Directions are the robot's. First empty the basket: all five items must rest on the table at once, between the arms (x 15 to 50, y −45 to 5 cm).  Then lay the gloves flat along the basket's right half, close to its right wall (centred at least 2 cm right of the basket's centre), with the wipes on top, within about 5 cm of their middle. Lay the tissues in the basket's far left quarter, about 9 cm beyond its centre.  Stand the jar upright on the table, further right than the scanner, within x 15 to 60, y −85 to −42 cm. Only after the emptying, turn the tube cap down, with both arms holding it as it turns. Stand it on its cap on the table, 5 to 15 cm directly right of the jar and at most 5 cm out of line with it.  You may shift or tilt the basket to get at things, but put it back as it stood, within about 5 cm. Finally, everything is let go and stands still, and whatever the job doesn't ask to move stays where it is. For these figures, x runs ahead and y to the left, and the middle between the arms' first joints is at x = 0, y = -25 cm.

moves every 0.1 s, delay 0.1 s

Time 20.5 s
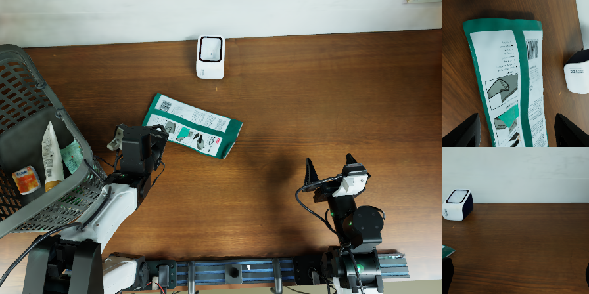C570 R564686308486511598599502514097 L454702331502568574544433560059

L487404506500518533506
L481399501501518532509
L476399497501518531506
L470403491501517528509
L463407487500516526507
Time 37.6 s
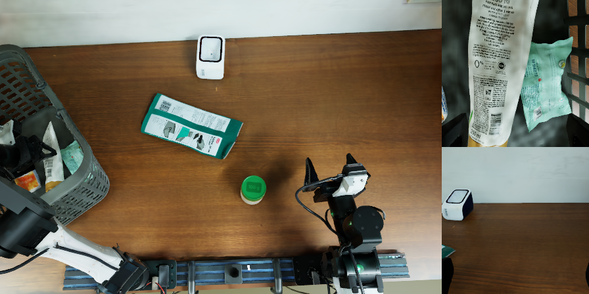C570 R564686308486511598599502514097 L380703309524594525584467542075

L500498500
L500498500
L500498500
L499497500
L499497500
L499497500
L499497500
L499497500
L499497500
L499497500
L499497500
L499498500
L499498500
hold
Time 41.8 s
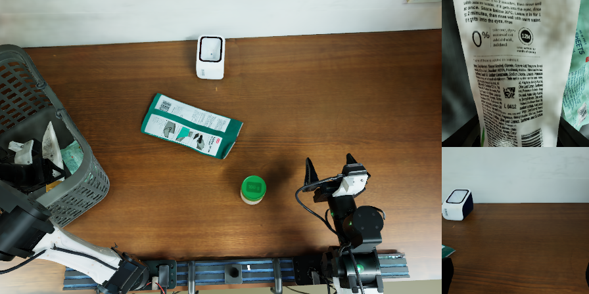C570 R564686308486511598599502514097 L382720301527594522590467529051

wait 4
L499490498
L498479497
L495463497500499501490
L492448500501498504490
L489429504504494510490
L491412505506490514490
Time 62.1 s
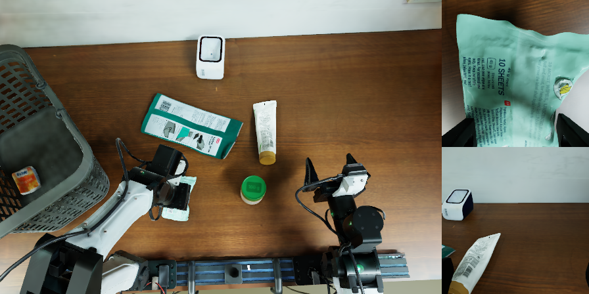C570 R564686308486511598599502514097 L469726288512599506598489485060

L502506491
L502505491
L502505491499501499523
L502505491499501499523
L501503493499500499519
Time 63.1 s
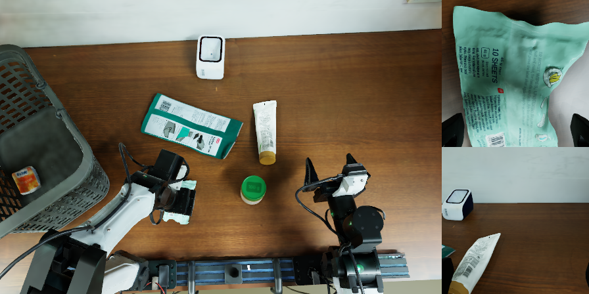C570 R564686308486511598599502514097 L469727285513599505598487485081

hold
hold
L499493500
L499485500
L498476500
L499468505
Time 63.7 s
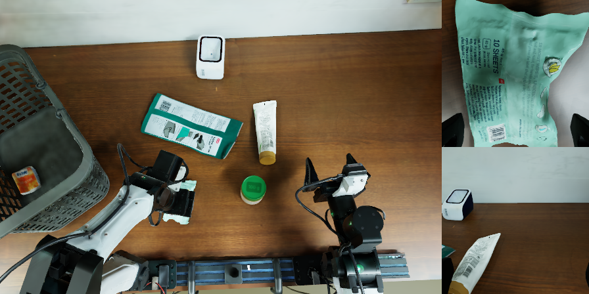C570 R564686308486511598599502514097 L468725282512599501598488485081

L497451510505499499500
L494439510507497499500
L484428508511492500500
L475423505514486501500
L466422502518481503500
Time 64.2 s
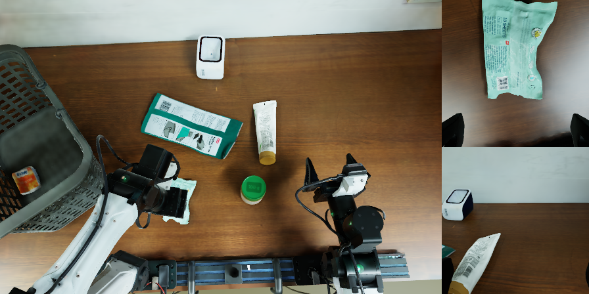C570 R564686308486511598599502514097 L464702280513599507599488490082

L461423499520478504500
L456425497521474506500
L453425494521472507500
L450426493521469508500
L448426492521468509500
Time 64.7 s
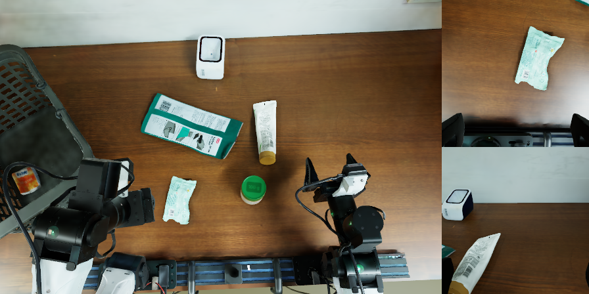C570 R564686308486511598599502514097 L449671275503593537597489520082

L443430495518467511500
L439432498515466513500
L432450509505471514496
L426468521495476513500
L422494529486485509500
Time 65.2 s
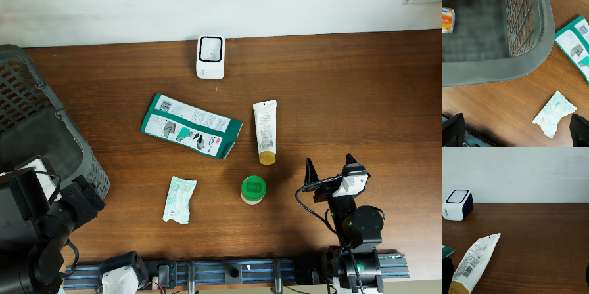C570 R564686308486511598599502514097 L426647277472583548579492561078

L422509532483491507500
L427525527482497504500
L431532523483499502500
L434539518483501501500
L436544516483502500500
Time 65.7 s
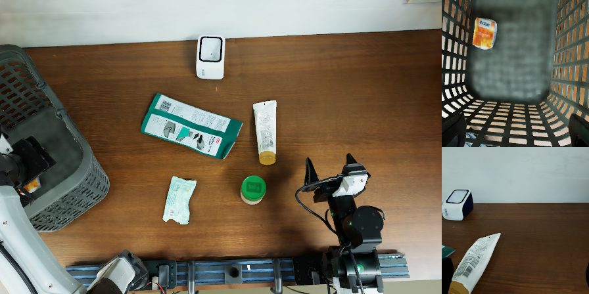C570 R564686308486511598599502514097 L397660291469592526572505569078

L437550515484503499500
L438553513484504499500
L441556511485504499500
L442557510487504500500
L450556508490504501500
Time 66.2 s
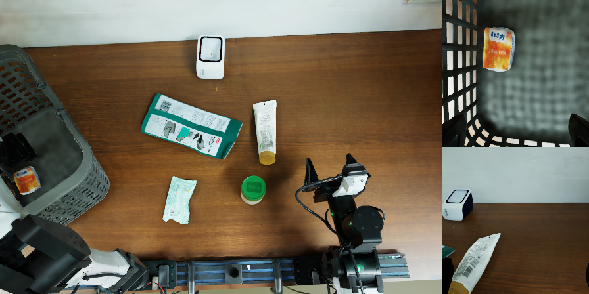C570 R564686308486511598599502514097 L375685299476597510575512565078

L456556504492503502500
L471546498493503502500
L484542491493502500500
L492528489493501499500
L493516489494500500500
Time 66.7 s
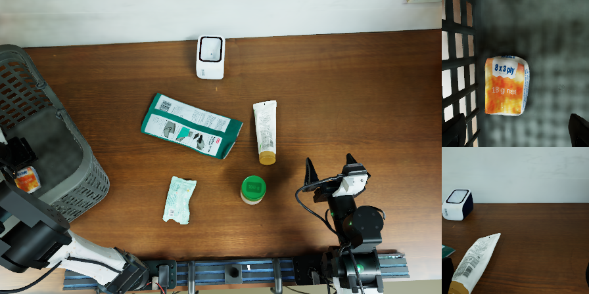C570 R564686308486511598599502514097 L365702303475596508577515562078

L492509490495500500500
L492509490495500500500
L492508490496500500500
L492508490496499500500
L494507492496499500500
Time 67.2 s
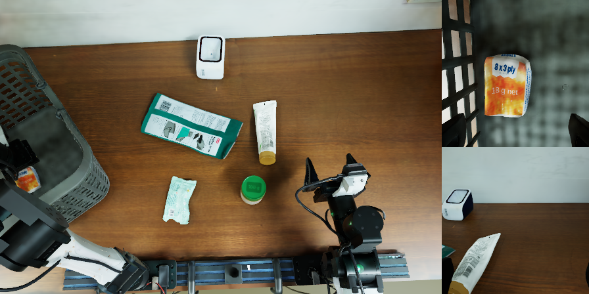C570 R564686308486511598599502514097 L364703302475597506577516562078

L496505495
L498501498
hold
hold
hold
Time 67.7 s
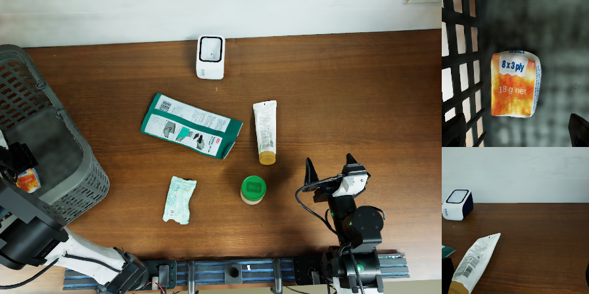C570 R564686308486511598599502514097 L363704300475597503577518561078

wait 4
L500498501
L499498501
L499498501
L499498501
L499498502
L499499501
hold
hold
hold
L499511499
L498522498
L498536496
L503550492497501497500
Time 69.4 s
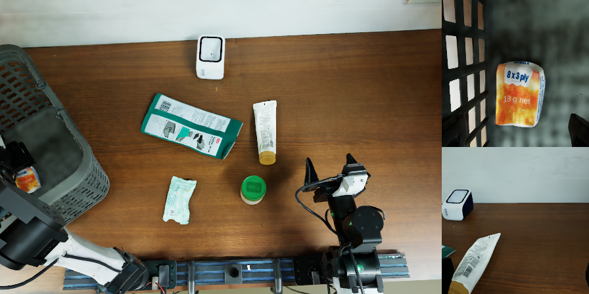C570 R564686308486511598599502514097 L360706302471595507576519563078

L505550492497501496500
L506544493497502496500
L507529494497502496500
L507519494498501497500
L507513494498501497500
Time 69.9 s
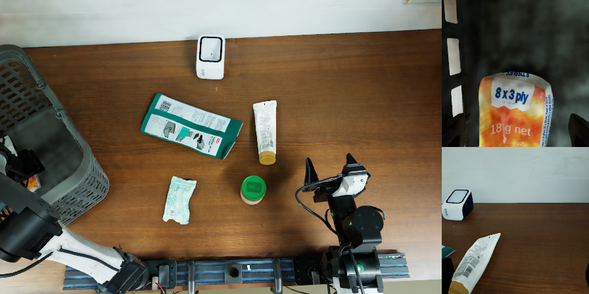C570 R564686308486511598599502514097 L359718301473596505576518562078

L507512494498501498500
L507511494498501498500
L507512493498501497500
L506509495498501498500
L503505497
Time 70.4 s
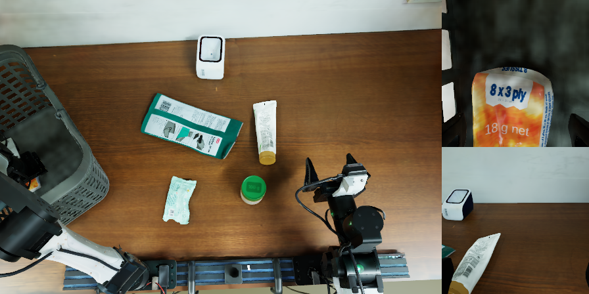C570 R564686308486511598599502514097 L361721300474596504577518562078

L502503499
hold
hold
L500501500500500500460
L500501500500500500460
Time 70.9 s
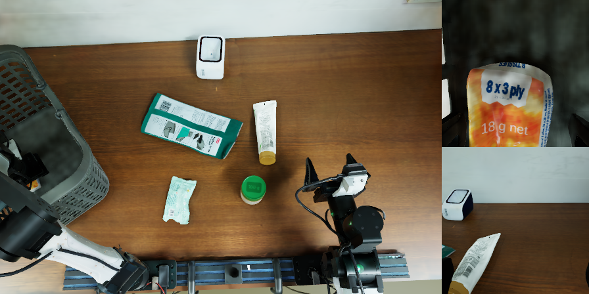C570 R564686308486511598599502514097 L361721300474597504577518561056

L501500500500500500460
L500500500500500500460
L500500500500500500460
L500499500500500500460
hold
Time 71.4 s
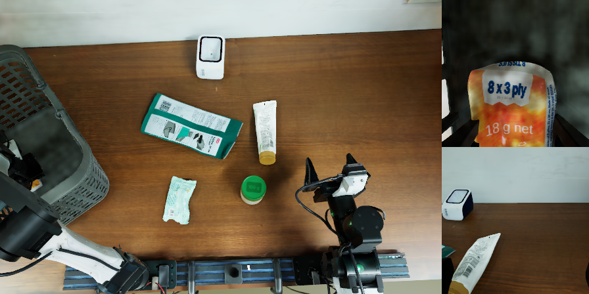C570 R564686308486511598599502514097 L361722300475597504577518561052

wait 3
L502489500
L503479500
L505463500
L506448502502500502490
L509427508507501505490
L513410513511501508490
L523403514514501508490
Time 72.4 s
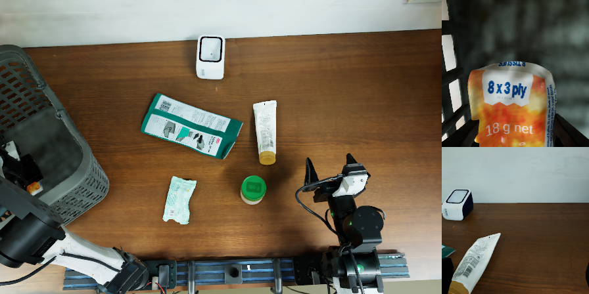C570 R564686308486511598599502514097 L368708294481598499578516560052

L531405516516502508490
L537411515517502506490
L541414513518502505490
L545416512519503505490
L548417510519503505490
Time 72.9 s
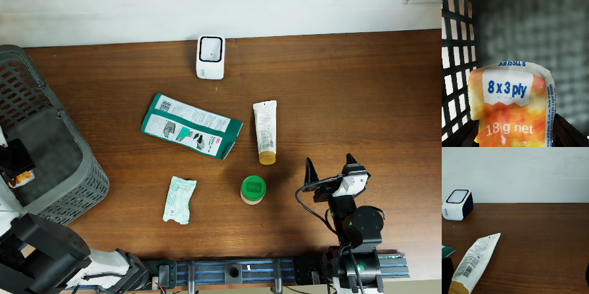C570 R564686308486511598599502514097 L383677296476596512580513558052

L551418508520504505490
L552420506521505505490
L557424503521506505490
L561428499521508504490
L569441493520511502490
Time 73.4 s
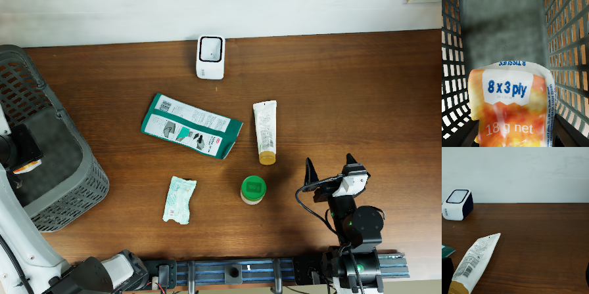C570 R564686308486511598599502514097 L404650297472590533585508552052

L574451488518513500490
L579470483514517498490
L578484481512519497490
L569514479503520498490
L557539479495519500490
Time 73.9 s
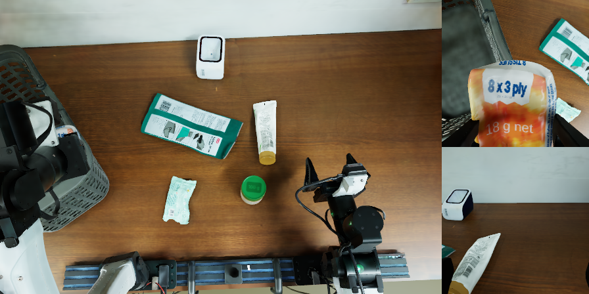C570 R564686308486511598599502514097 L437641291487584553597501522052

L536558486490514504490
L521566492489511507490
L509571492488507509490
L503572493489506510490
L498571493490505510490
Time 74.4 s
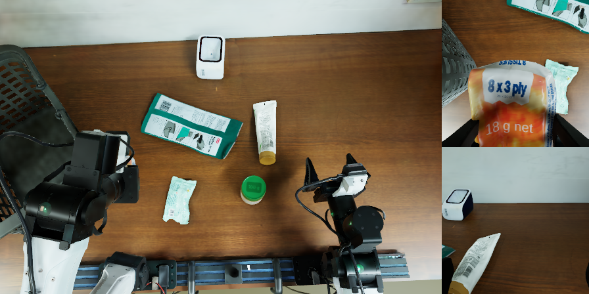C570 R564686308486511598599502514097 L449672288490593537599510501052

L496571494491504509490
L493571495491503507490
L490572496491502506490
L489568497491501504490
L487564497492500503490
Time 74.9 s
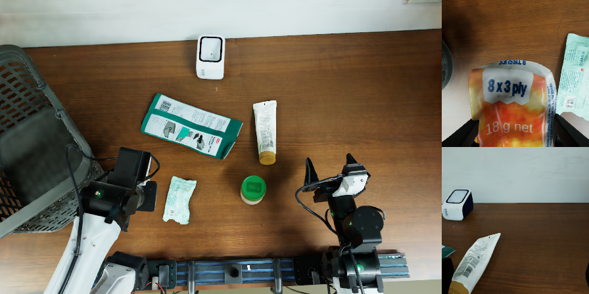C570 R564686308486511598599502514097 L447705287485596524599517496052

L490552499496500502490
L493544500
L496534501
L497529500
L498516499
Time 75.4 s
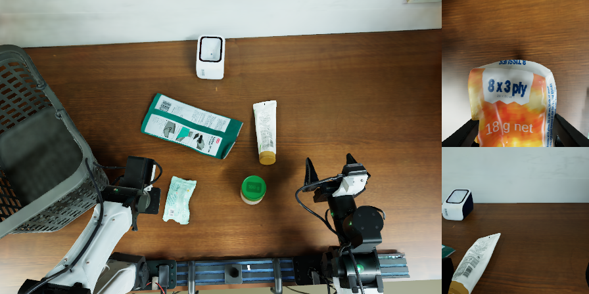C570 R564686308486511598599502514097 L444725287483596520598518496052

L499506499
hold
L500498502
L500498502501501500523
L500498502501500500523
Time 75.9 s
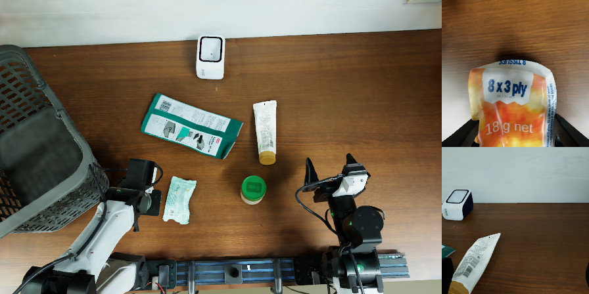C570 R564686308486511598599502514097 L444727287483597519598518495055

L500498502501500500519
L500498502
L500498502
L500498502
L500498502
L500498502
L500498502
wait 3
L500492500
L501485500
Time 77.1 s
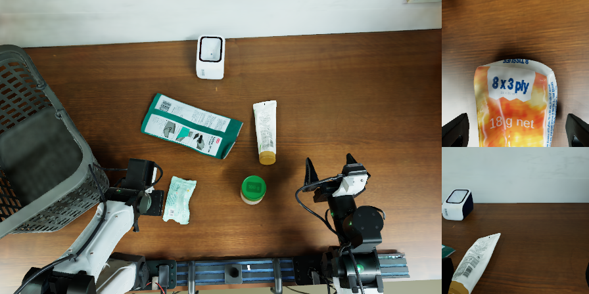C570 R564686308486511598599502514097 L443727286483597519598518495074

L502476500
L503470504
L510463507506496497495
L516458509509492495495
L528464515515483490489
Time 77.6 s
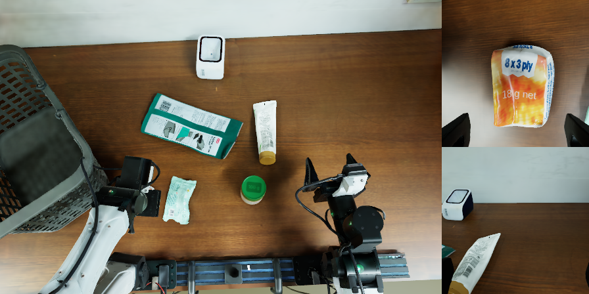C570 R564686308486511598599502514097 L445715285483596520598517497070

L536473519520476485491
L540485518520470481490
L540489519521467478493
L538495516518466476491
L535500513516466475494
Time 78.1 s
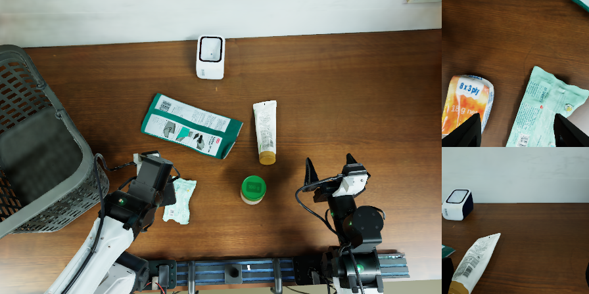C570 R564686308486511598599502514097 L462706296497588547596490525052

L532506510514467474491
L531509509513468474493
L529512508512469474494
L527513508511469473500
L525514508511470472500
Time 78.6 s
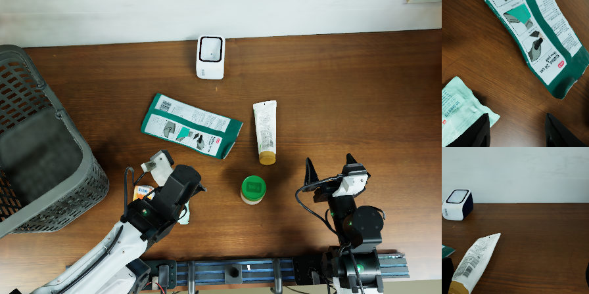C570 R564686308486511598599502514097 L480705303509572568571447546041

L523514508511471472500
L521517507510473472500
L520519506510474471500
L517525505509475472500
L514531504508477474500
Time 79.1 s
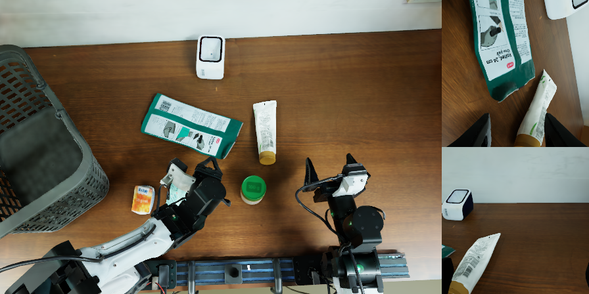C570 R564686308486511598599502514097 L495707310514551585525415546041

L503541502504483484500
L494549499500489494500
L490546497497494501500
L491540496497497503500
L493525496498498502500
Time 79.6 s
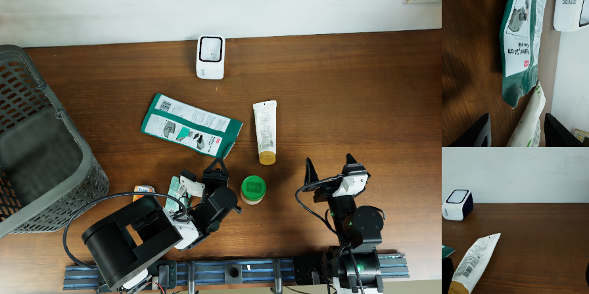C570 R564686308486511598599502514097 L498720313511543589504410543041

L493518494497499504500
L494510494498499503500
L494509494498499502500
L494509494498499502500
L494509494498499503500
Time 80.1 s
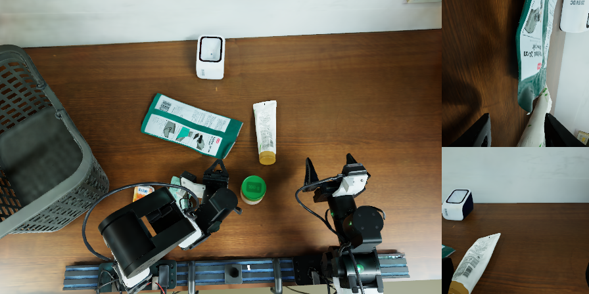C570 R564686308486511598599502514097 L497723313510544589504410544041

L495507496499499503500
L496505497
L498503498
L500501499
hold
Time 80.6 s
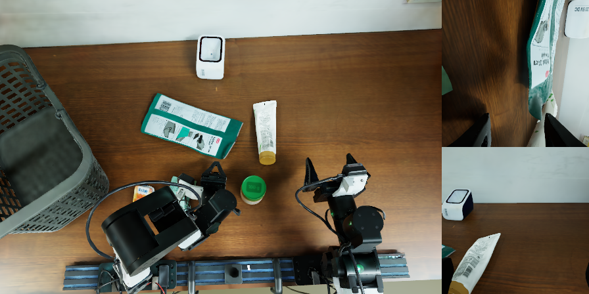C570 R564686308486511598599502514097 L495724312507546589506411545041

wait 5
L501500507
L502500515
L504499525
L507498534
L508498532
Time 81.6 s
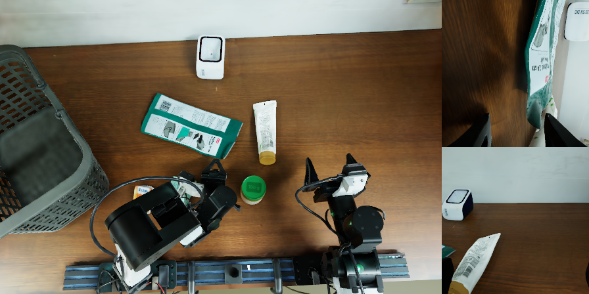C570 R564686308486511598599502514097 L495725317505545589505411545041

L509498528499504499500
L508499518499504499500
L507499512499504500500
L506499507499503500500
L505499507
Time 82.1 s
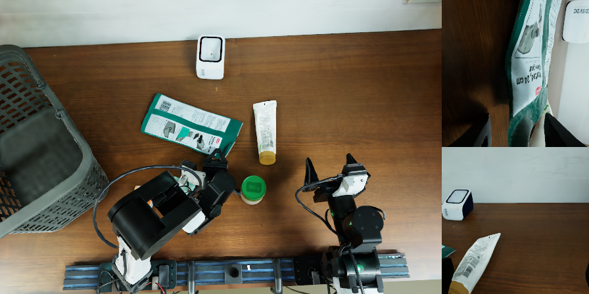C570 R564686308486511598599502514097 L496725323507546589505411545041

L504498506
L504498506
L503499505
L502499504
L501499502
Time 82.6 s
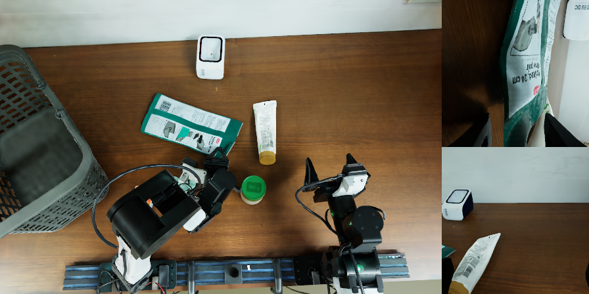C570 R564686308486511598599502514097 L497725324508546588505411546041

hold
hold
hold
L500497500501500500460
L500495500501500500460
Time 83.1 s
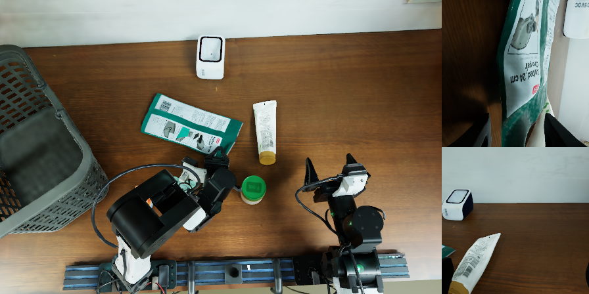C570 R564686308486511598599502514097 L497725324509546588506411546019

L499488500501500500481
L500480500501500500483
L500469501502500499484
L502461503503499497485
L503460505504499496490
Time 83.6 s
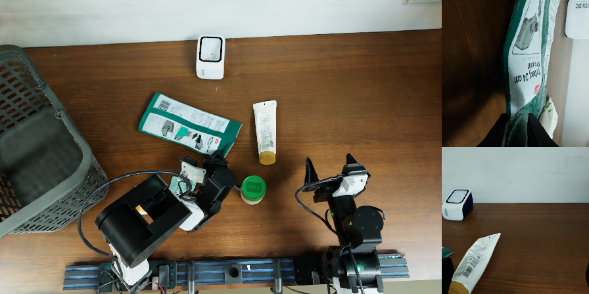C570 R564686308486511598599502514097 L496721323507550586510414549015

L504463505505499495490
L503473504504499496490
L502482503503499497490
L501486503503499497490
L501487503503499496490
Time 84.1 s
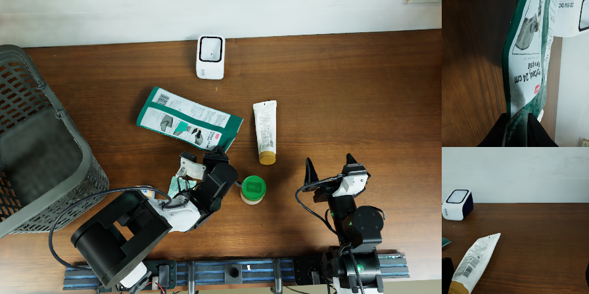C570 R564686308486511598599502514097 L497715323508549587509413548015

L501487503504499496490
L501487503504499497490
L501489502503499497490
L500493501
L500496501
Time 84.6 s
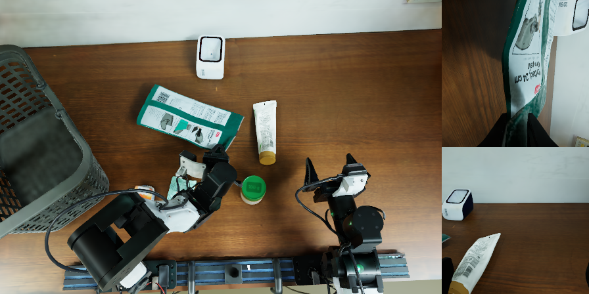C570 R564686308486511598599502514097 L497712324509547588507412546015

hold
hold
hold
hold
L499489500
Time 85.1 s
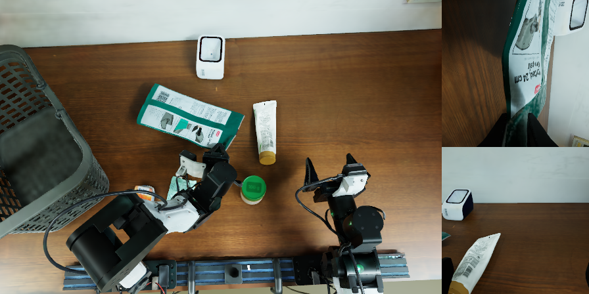C570 R564686308486511598599502514097 L498712324509546588506411546015

L499478500
L494456500501500502490
L489439500502500504490
L474430497502501509490
L462430495502502515490
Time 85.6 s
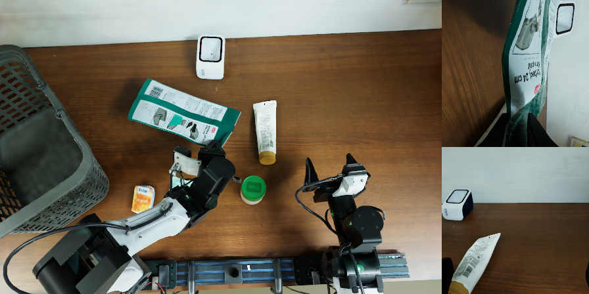C570 R564686308486511598599502514097 L492696322506549587510413548015

L452436491501503519490
L450441489501504521490
L448445487500504519490
L447448486499503518490
L447451484498500514490
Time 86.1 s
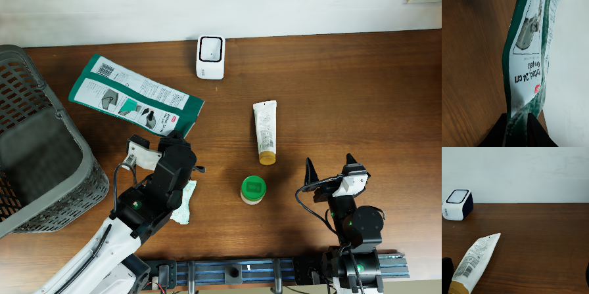C570 R564686308486511598599502514097 L467670316491549587527418550015

L448453482498499511490
L447456480498495506490
L446458479499493503490
L446460478499490501490
L447462477499488499490
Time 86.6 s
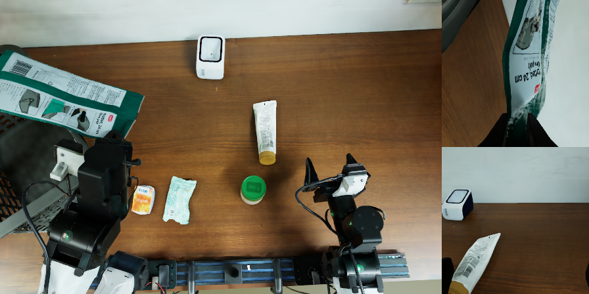C570 R564686308486511598599502514097 L439650305471547583522419554015

L448464477499486498490
L448467476499485497490
L446471476495486498490
L444477478491487498490
L452496486479498498490
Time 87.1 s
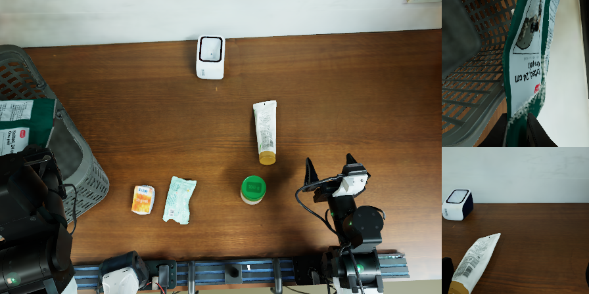C570 R564686308486511598599502514097 L410633289443549567499419558014

L461513493469508497490
L476526504466521495490
L485531511466529495490
L493532513469534495490
L495533513471536494490
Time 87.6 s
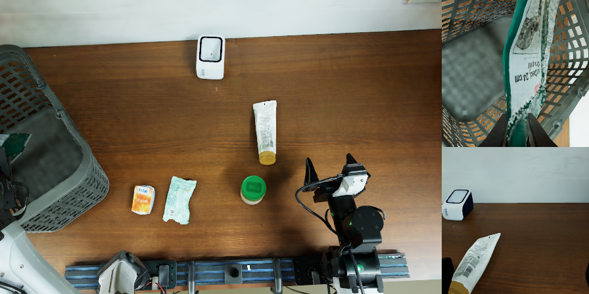C570 R564686308486511598599502514097 L396643286456580542501454589014

L497532511475538493490
L497535512477539492490
L498540513480541491490
L498543514483543489490
L500553515488543488490
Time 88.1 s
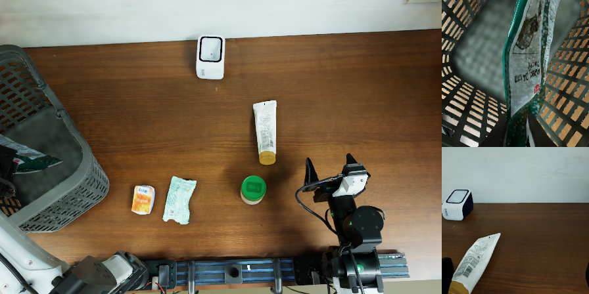C570 R564686308486511598599502514097 L394658288482595525537483591014

L502562516493543486490
L509569514499534486490
L515572512503525486490
L521566510505516487490
L524560510505510487490
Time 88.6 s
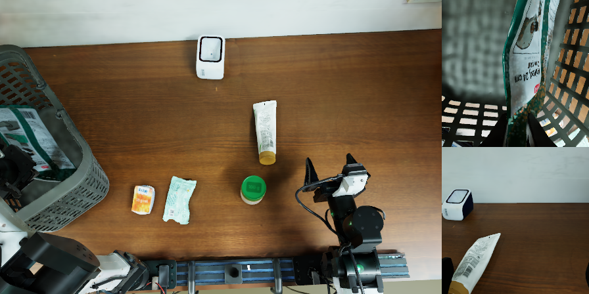C570 R564686308486511598599502514097 L393684293501597524566481573014

L524547508504506489490
L523538508504504490490
L519524505503503491490
L518513504502503492490
L515511505503506494490
